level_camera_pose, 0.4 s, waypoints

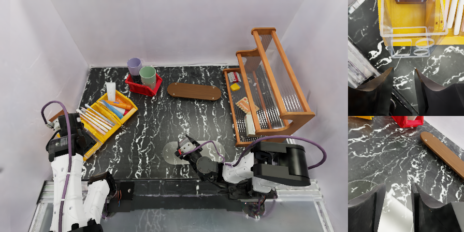R 23 737 317, -51 6 86, 78 -37 50, 39. L -381 696 272, -47 80 38, 62 -1 79, 29. Camera 849, -2 86 51, 100 2 0
R506684329449506586578463550039 L405674318453580538562499579029

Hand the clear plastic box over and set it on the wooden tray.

R505683329449504586580465549038 L403677317453581534560501580028
